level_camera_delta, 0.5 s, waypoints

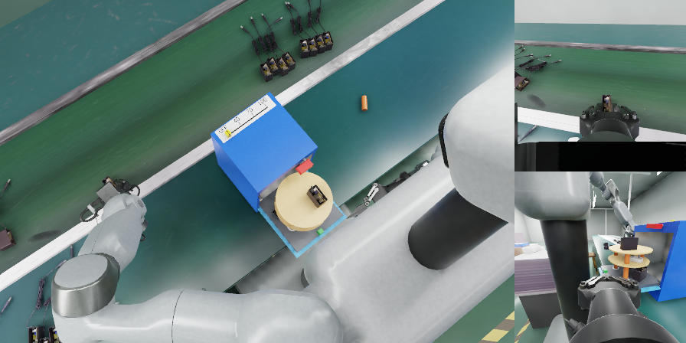R 264 1117 203, -86 24 -46, -47 0 88, 0. L -424 1216 317, -44 77 47, 73 0 69, 26. Camera 1242, 1 96 28, 100 -1 0

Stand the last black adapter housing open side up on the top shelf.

R500500500500500500500 L504468498499502500489
